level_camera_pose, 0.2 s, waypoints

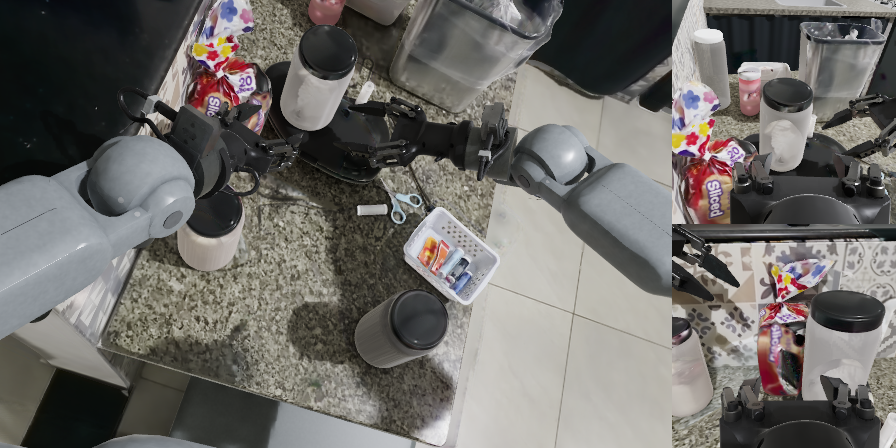R 212 800 462, -83 46 30, 34 -1 94, 70. L 96 726 412, 53 54 66, 82 -12 -56, 70. Camera 985, 22 91 34, 97 -24 0
R553700365417546530534499594070 L524682353553554566582488444070

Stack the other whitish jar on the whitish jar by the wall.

R554699368417546532535499594069 L524684358552557564581491442069
